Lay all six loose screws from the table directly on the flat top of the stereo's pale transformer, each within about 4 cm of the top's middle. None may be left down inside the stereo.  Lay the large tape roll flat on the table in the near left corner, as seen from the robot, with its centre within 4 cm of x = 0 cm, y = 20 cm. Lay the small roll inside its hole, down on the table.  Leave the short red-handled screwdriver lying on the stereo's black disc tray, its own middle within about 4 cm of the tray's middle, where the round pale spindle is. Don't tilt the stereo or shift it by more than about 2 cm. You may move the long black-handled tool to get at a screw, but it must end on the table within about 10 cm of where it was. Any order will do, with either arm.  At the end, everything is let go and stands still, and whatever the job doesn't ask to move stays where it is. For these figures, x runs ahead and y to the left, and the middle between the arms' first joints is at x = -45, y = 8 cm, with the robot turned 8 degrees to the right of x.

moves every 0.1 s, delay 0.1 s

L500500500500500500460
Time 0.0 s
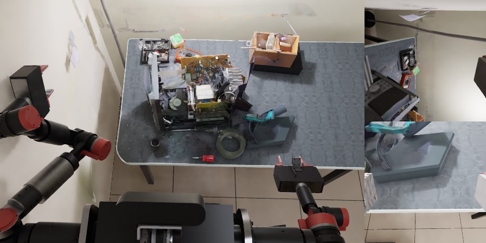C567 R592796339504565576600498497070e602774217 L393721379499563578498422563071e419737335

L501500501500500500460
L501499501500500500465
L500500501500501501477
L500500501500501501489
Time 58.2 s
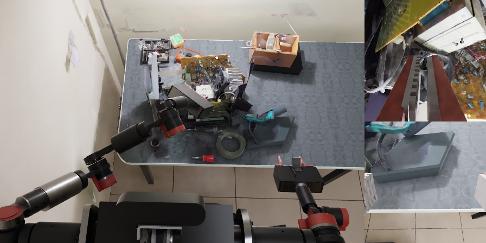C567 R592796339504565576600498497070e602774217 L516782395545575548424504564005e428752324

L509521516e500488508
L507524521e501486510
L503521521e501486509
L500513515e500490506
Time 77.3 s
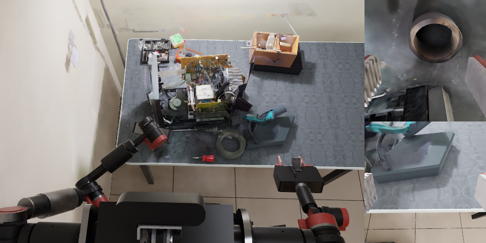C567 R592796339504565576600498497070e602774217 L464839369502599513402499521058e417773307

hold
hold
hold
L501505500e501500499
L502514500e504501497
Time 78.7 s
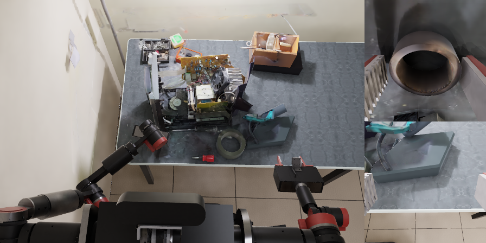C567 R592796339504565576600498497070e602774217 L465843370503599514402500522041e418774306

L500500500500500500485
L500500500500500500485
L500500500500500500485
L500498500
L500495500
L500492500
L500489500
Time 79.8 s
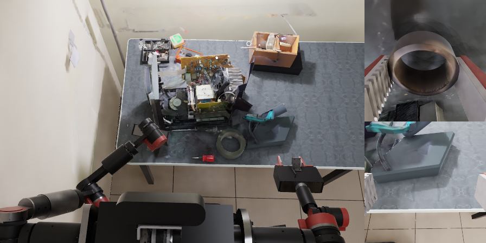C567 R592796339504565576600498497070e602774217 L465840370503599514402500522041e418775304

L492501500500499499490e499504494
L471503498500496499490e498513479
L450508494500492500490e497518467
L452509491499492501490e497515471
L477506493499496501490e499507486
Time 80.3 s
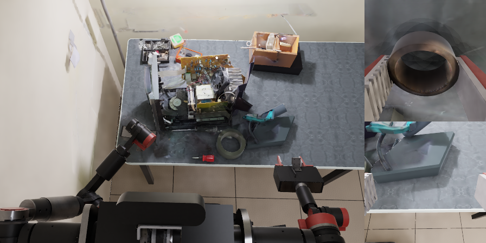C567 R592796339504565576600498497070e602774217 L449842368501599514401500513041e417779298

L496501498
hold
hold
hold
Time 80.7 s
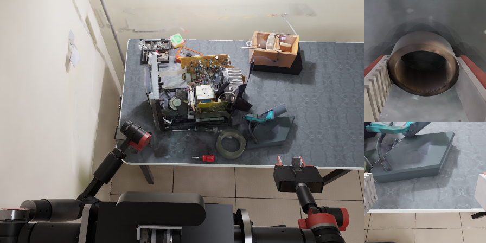C567 R592796339504565576600498497070e602774217 L448842368501599514401499513041e416780295

L500501500
L500502500
L500503500
L500503500e486501506
L500503500e483501508
L498503501
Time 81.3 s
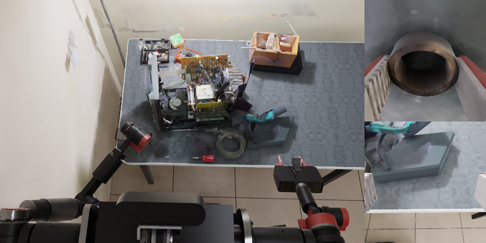C567 R592796339504565576600498497070e602774217 L448843368502599514401500513041e414780296

L500500500
L500500500
hold
hold
L500500500500500500514
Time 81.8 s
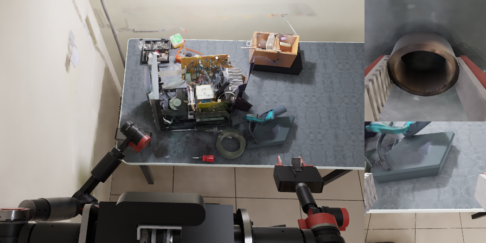C567 R592796339504565576600498497070e602774217 L448843368501599515401500513043e413780297

L500499500500500500512
L500494500500500500507
L500488500
L499488498e491500505
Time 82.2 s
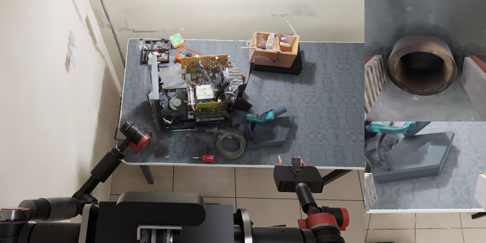C567 R592796339504565576600498497070e602774217 L448841368501599514401500513053e412781298

L499491497e489501505
L494488489499497500468
L492483482499493500468
L488478470499488500477
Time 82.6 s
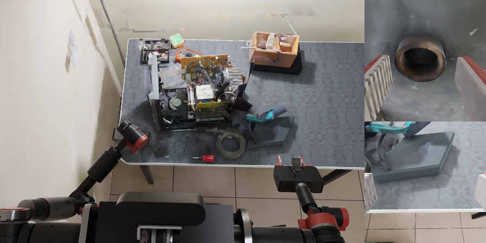C567 R592796339504565576600498497070e602774217 L445834362501599514400500505028e411782295

L485475462498484500489
L491486476498490500495
L498497493
hold
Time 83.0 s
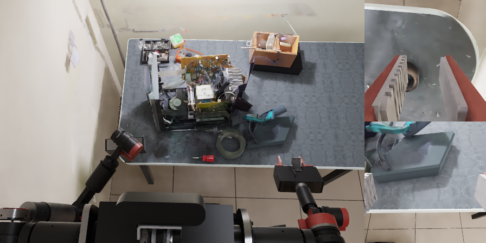C567 R592796339504565576600498497070e602774217 L442829354499599512400500493021e412784290

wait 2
L500501503e499499502
L501505512500499500500e498497509
L500510523500497501500e496493519
L498514533500494501500e495489527
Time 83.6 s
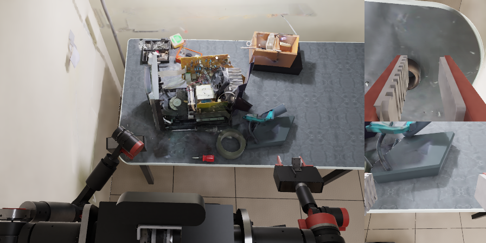C567 R592796339504565576600498497070e602774217 L443831359498599511400499491021e411782295

L496516539500492501500e494485533
L493516542499491501500e494481536
L489514542499489500500e494478537
L486511540499487499500e494477535
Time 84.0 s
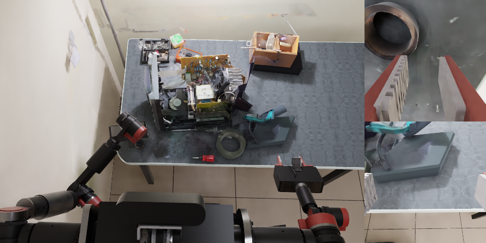C567 R592796339504565576600498497070e602774217 L439839377496599509403498475021e408774309

L485509536499487499500e494477531
L486506530499488498500e495479526
L488503522499490498500e496483519
L493501513500494499500e498489512
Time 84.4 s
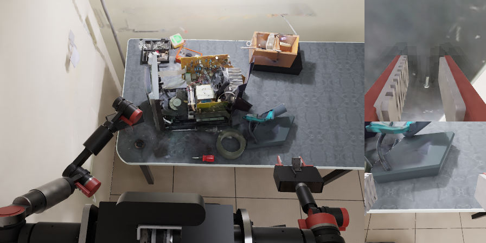C567 R592796339504565576600498497070e602774217 L434842388497600507408500460021e407768318

L497500506e499496505
hold
hold
hold
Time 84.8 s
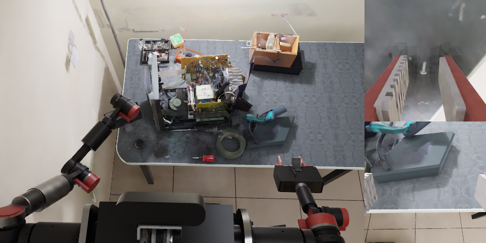C567 R592796339504565576600498497070e602774217 L434843389497600507409500459021e406766320

hold
L500501500
L500502500
L500502501
L499502501
L499502501
L500502501
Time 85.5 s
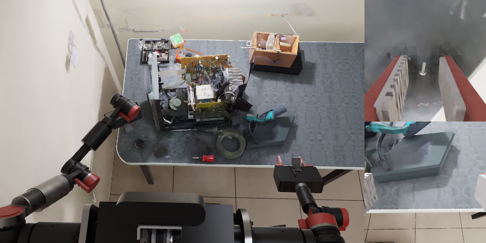C567 R592796339504565576600498497070e602774217 L434843389497600507409500459021e406766320

L500503501
L499502502
L499502502
L500502501
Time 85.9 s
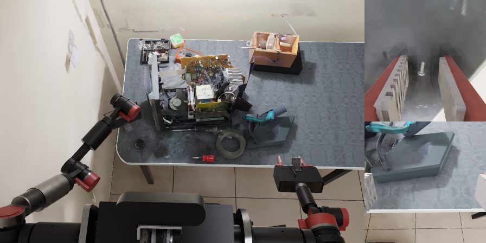C567 R592796339504565576600498497070e602774217 L433844390497600507409500459021e406765321

L499502501
L499502501
L499503501
L500503501
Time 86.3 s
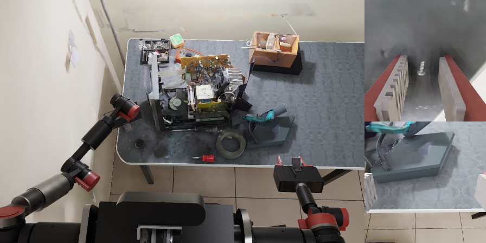C567 R592796339504565576600498497070e602774217 L433845390497600507409500459021e406765321

L500500500
L500500500
hold
hold
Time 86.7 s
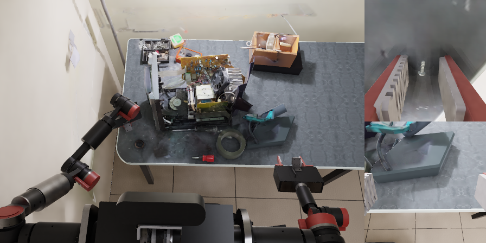C567 R592796339504565576600498497070e602774217 L433845390497600507409500459021e407765321

L500501500
L500502500
L500501500500500500479
L501501501500500500479
L502500499500500500487
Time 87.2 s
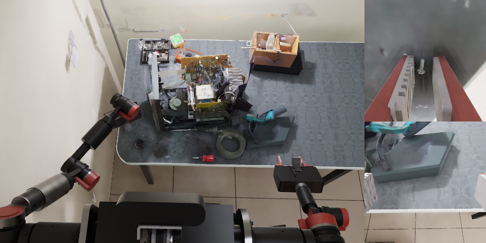C567 R592796339504565576600498497070e602774217 L433845391497600508409500459005e407765321

L500499499
hold
hold
hold
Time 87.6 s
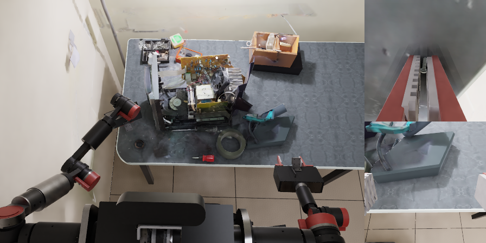C567 R592796339504565576600498497070e602774217 L433845391497600508409500459005e407765320

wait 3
L502495497500500500506
L503491495
L508486486
L514481479
L520477469
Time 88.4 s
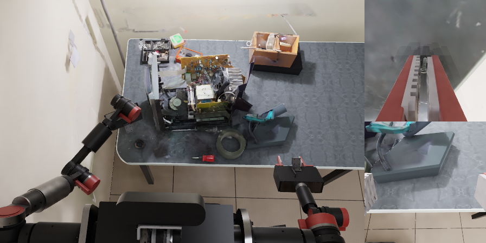C567 R592796339504565576600498497070e602774217 L436839385497600507409500459005e407769317

L524474464
L525475466
L525476471
L527476478501503499500
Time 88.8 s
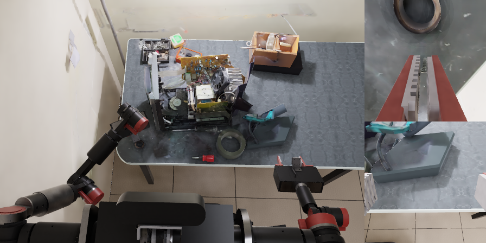C567 R592796339504565576600498497070e602774217 L447827370497600508409500460005e413773310

L529476484503506499500
L530478491505509499500
L530479495507512499500
L531478500508514498500
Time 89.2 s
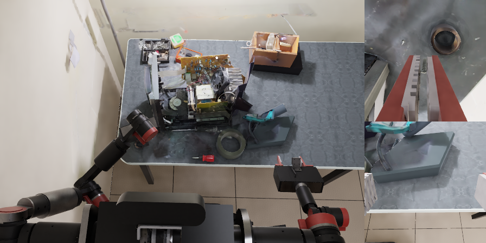C567 R592796339504565576600498497070e602774217 L458819367499599515404504471005e417773308

L533478503508514498500
L536477507509515498500
L538476509509516498500
L538476510509516498500
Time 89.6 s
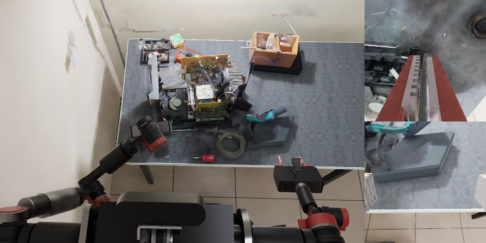C567 R592796339504565576600498497070e602774217 L475808369508596527400509497005e421770310

L538475510510516498500
L537475510510516498500
L537475511509516498500
L536475513509516498500e515488505
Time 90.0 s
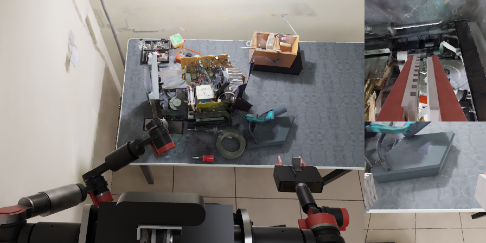C567 R592796339504565576600498497070e602774217 L491798373519591537403511523005e426765313

L536475514509516498500e515488504
L532477516509514498500
L528477518508514498500
L524477522508514499500
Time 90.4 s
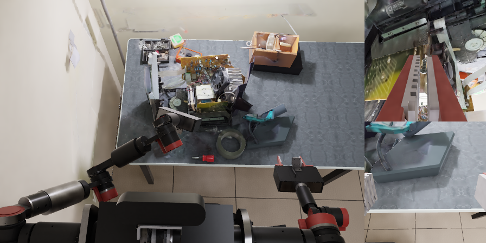C567 R592796339504565576600498497070e602774217 L503790379529586542410509543005e429760317

L521477525508513498500
L520477529509514498500
L519476533509516498500
L511485520505509499500
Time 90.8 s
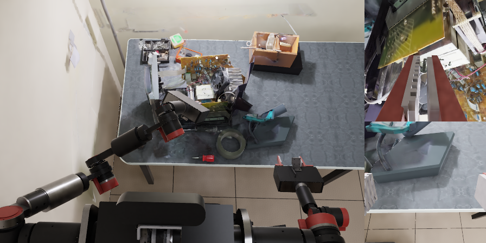C567 R592796339504565576600498497070e602774217 L512780391541580545422505563005e429754322

L502494506
Le497498503
hold
hold
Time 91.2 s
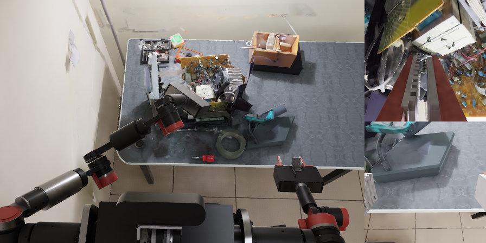C567 R592796339504565576600498497070e602774217 L512779392541579545423504564005e428751325

hold
hold
L502504503e498499502
L504515512500501500500e496495506
L503527523e493491510
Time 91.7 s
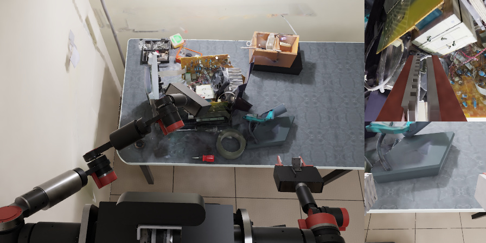C567 R592796339504565576600498497070e602774217 L514783396542579545423505564005e427749327

L497532530e491488512
L492528530e492488511
L492518522501499500500e494492507
L497506509e497497503
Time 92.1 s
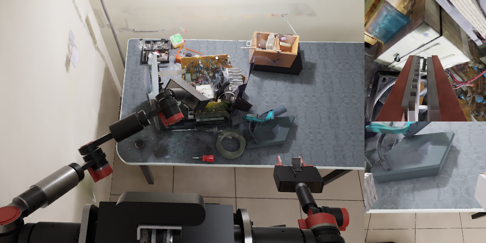C567 R592796339504565576600498497070e602774217 L511793406541579545423504564005e425746330

L499501502
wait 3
L500501500
L500502500
L500503500
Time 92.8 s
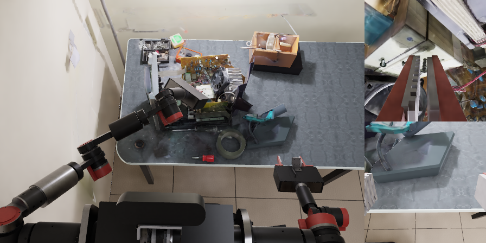C567 R592796339504565576600498497070e602774217 L512793406542579545423504564005e424745330

L500503500
L500503500
L500503500
L500503500
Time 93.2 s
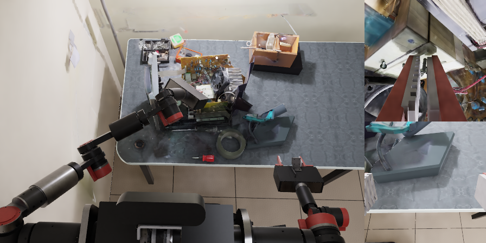C567 R592796339504565576600498497070e602774217 L512794406542579545423504564005e424746330

L500503500
L500503500
L500503500
L500500500
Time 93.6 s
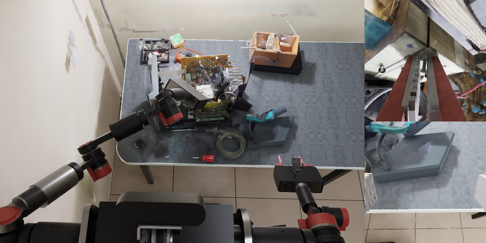C567 R592796339504565576600498497070e602774217 L512795406542578546423504564005e424746330

L500500500
hold
hold
L500500500500500500514
L500500500500500500506
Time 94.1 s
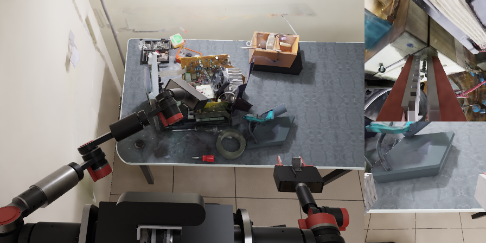C567 R592796339504565576600498497070e602774217 L512795406542578546423504564012e424746330

L500497499
L499495498
L499493494500500500508
L499491491500500500508
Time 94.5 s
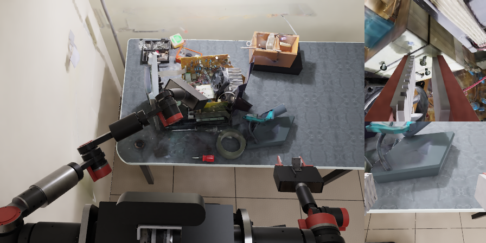C567 R592796339504565576600498497070e602774217 L512793404542579545423504564017e423747330

L498486481
L496482472
L495479465e496520489
L494477461e500520486
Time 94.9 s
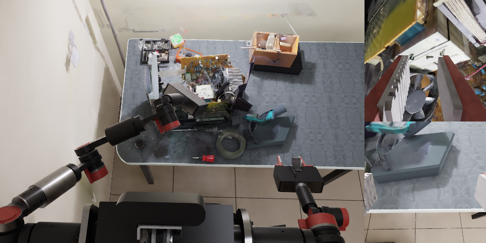C567 R592796339504565576600498497070e602774217 L510786394542579546423504564019e421750328

L497487476
L499498494
hold
hold
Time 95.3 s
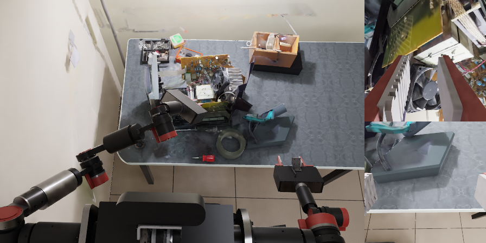C567 R592796339504565576600498497070e602774217 L510782388542578545423504564019e422755325

hold
L502506492499499501500e503505495
L506520472497498503500e511516482
L509533449495497504500e520527467
L511535434493495504500e525531455
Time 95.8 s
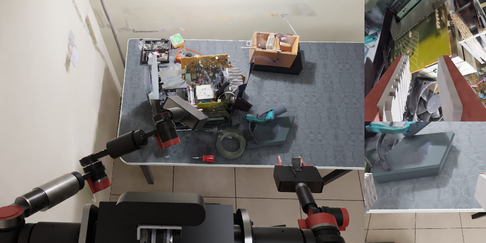C567 R592796339504565576600498497070e602774217 L511790377537582544421503561019e426760318

L510527433493493503500e527527452
L508515444494493501500e523520457
L504507464496495500500e514511471
L502502486e506504488
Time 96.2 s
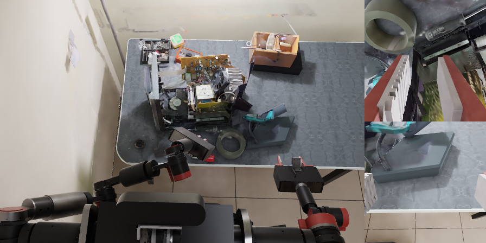C567 R592796339504565576600498497070e602774217 L514798355531586540416506554019e433768303

L500501497
hold
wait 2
L491513507498499503500e496500503
L464545523492495509500e486502511
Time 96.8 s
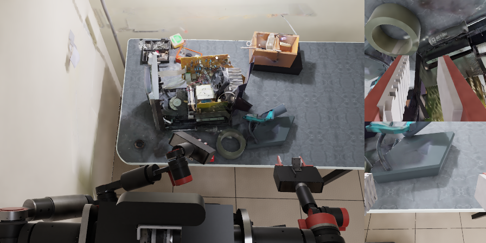C567 R592796339504565576600498497070e602774217 L512800355530587539415506552019e432769303

L430577537485489514500e473503518
L403589541480484514500e465502523
L394582535478481511500e463499524
L406562524481481507500e468497521
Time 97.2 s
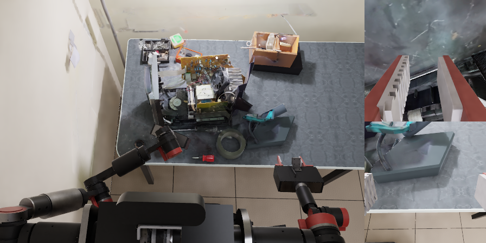C567 R592796339504565576600498497070e602774217 L471837372504599514404499529019e421770310

L440535512488487503500e479497513
L477512505496495501500e492499505
L496502501
hold
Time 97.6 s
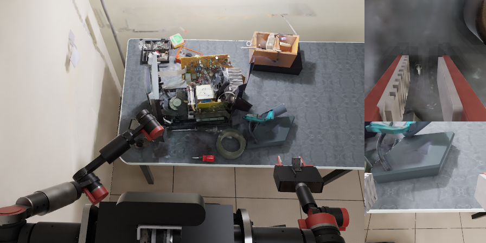C567 R592796339504565576600498497070e602774217 L461843374501600507402500522019e416769314

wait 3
L501501500
L502501500
L502502500
L501502499
